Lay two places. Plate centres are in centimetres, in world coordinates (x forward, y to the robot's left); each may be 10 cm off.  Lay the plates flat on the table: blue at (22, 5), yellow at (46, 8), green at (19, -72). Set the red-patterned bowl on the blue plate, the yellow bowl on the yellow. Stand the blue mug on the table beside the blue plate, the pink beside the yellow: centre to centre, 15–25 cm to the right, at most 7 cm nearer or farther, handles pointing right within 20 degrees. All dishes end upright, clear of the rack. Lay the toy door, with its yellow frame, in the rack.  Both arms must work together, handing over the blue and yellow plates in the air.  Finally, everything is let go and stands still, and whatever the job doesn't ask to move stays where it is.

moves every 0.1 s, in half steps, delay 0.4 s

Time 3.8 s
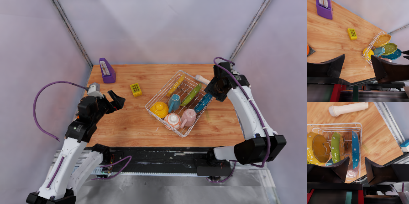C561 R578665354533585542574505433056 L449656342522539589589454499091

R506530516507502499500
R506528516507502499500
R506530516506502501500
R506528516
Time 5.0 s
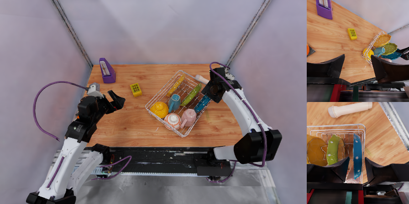C561 R578672359532582547574509433056 L449656342522539589589454499091

R504502502
hold
hold
hold
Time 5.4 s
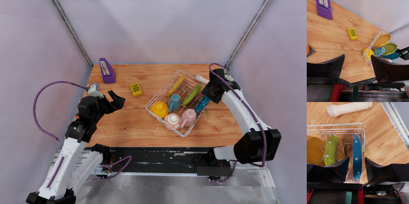C561 R578674359533582547573509433056 L449656342522539589589454499091

hold
R500502497499500498460 L500500500500500500460
R500502497499500498460 L500500500500500500460
R500502497499500498460 L500500500500500500463
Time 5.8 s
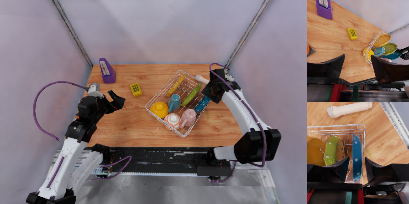C561 R578674360533582547573510433056 L449656342522539589589454499091

R500500500500500500478 L500500500500500500490
R498500501500500500478 L500500500500500500493
R497500500500500500478
hold
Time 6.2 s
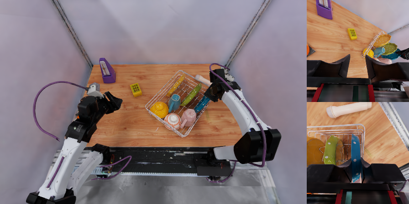C561 R578674360533582547573509432023 L449656342522539589589454499051

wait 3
R502500499496504498490
R503500497492510494490
R506480495492510494490 L518492488505512509500
R508458494493508495490 L537484475508522519500
R511430491497506500490 L552476465513532528500
R514404489503506500490 L552468460517536533500
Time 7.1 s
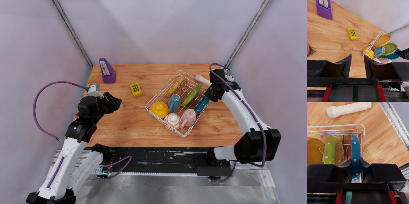C561 R579674359534582546573508432023 L449656342522539589589454499043

R514376489508506501490 L537462467520530530500
R519350495517508502490 L528462472520526530500
R518354503521506503490 L519468476519520526500
R515368496519504505490 L521468475517520524500
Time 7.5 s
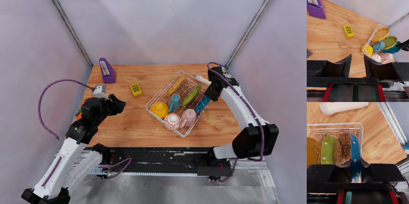C561 R579674358537585539573500431021 L456656338531540586591460485043

R511380491518500506490 L524470475516520526500
R505390491516496507490 L522468477516520523500
R504390476519492508490 L522470479516518523500
R501394463522488511483 L519476482513516523500
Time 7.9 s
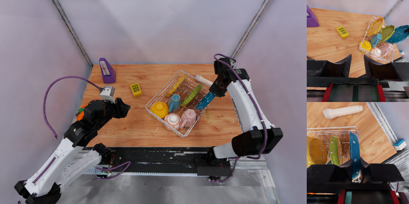C561 R582657356539584537571499429020 L464653332542538583591475466043

R504398445519484510483 L520476481515518524500
R502408449519486510483 L514478489512512518500
R492398442527482511490 L514476489514512517500
R481394438533478512490 L516476485514514517500
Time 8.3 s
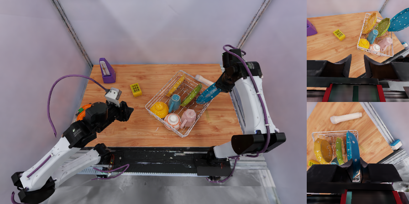C561 R583646354537584540571503429018 L468650328548537579588485454043

R473392429534474513490 L523472478514518520500
R477404444533478512490 L516474485513514515500
R455416451532476517490 L519476485514514517500
R431432461530472524490 L520476481515518521500
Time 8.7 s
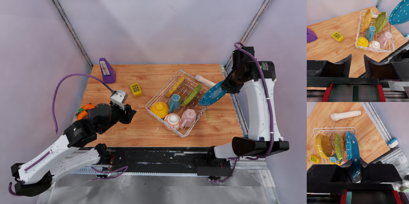C561 R585639347532585542574505433018 L472649324552538576584495445043

R425442471529470526490 L523474478514518520500
R408452482528468528490 L526472478516518520500
R397460494528470531490 L522476479516518520500
R389472503526472535490 L523476478518518522500
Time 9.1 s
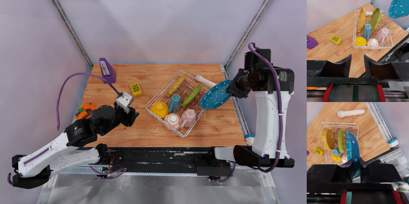C561 R582631337523584549579514440018 L477647320558539571576505435043

R385484514523472538490 L523474478516518520500
R385484524525476539490 L523472478516518520500
R383480531529476541490 L523474478516518520500
R406468530530482537490 L514478486515514516500
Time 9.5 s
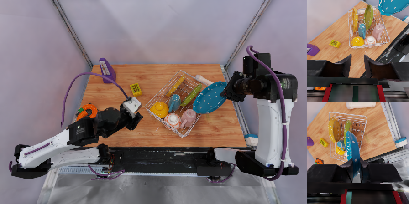C561 R573630332510584553584521450018 L483645316562541567567515428043

R406464530530484540490 L514478486515514516500
R403464533530484540490 L514478483515514516500
R389470534529480541490 L524474475517518517500
R402466529526480538490 L516474482515512511500
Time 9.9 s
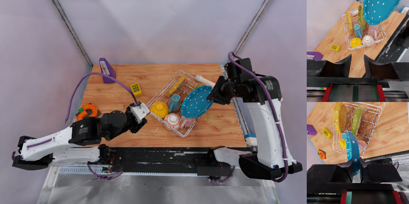C561 R560636332496586551587528460018 L488643311566544561556526421043

R400462530526482541490 L519488495515510511500
R396462534527482542490 L521500503515508511500
R383470534526478544490 L532506507514512514500
R396462528524480542490 L529502504512510508500
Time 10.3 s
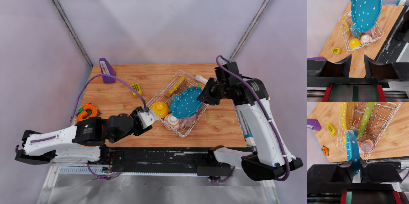C561 R550641334486585551587535466018 L493643308568546557545534418043

R395458529524480542490 L521492503508508501500
R389458534524480545490 L511484501506504495500
R380464534524478545490 L507482499502504493500
R389462529520480543490 L506486501502502493500
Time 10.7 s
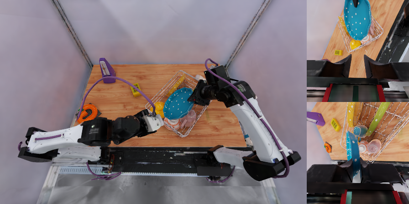C561 R539647336475583550587542473018 L496646308566550556537543418043

R398454527520482543490 L504486499502502493500
R408442526523484543490 L504486499501502494500
R412440523523484543490 L502490499
R417440519520484540490 L502494499
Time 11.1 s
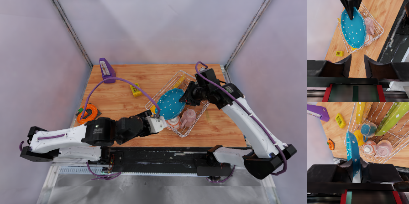C561 R531651338468581549585547478018 L497646308567550556535545418043

R423440517520484538490 L500496500
R429436514519486536490 L500496500
R433434513519486536490 L500496500
R435434512519486536490
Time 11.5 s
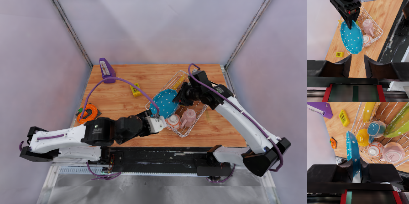C561 R524654340462579548583552481018 L498644308568548555535545418043

R435434512519486536490
R435436509518486534490
R439432508518486534490
R445428506518488534490
